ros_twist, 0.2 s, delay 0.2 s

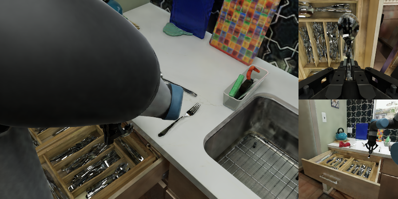R 386 -81 47, -7 19 -98, -95 -31 0, 6. Camera -130 -3 716, 66 -27 -70, -38 -92 0

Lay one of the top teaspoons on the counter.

twist: {linear: {x: -0.013, y: -0.284, z: -0.011}, angular: {x: 0.00, y: 0.00, z: 0.00}}
gripper: {position: 0.000}
